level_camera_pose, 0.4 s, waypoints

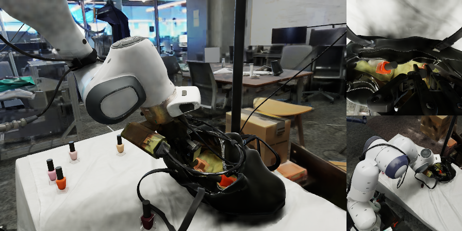R 33 312 568, 35 90 27, -60 -1 80, 17. Camera 421, -1 31 95, 100 4 0
R508578392535590527440499580017

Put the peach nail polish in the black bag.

R512581395536589527439501579000
